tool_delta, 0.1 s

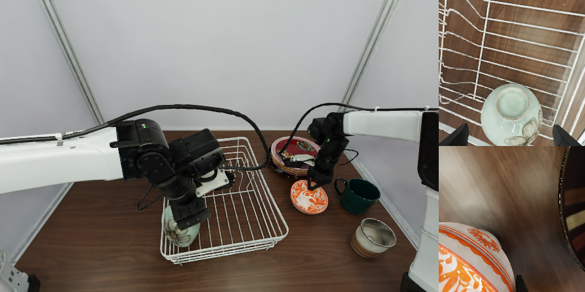R 309 527 429, -15 98 -12, 49 18 85, 5. L -61 413 283, 15 94 31, 37 24 -90, 76. Camera 582, 0 63 77, 100 0 0

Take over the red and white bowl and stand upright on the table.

R479480508510492499495 L480503512501490503501
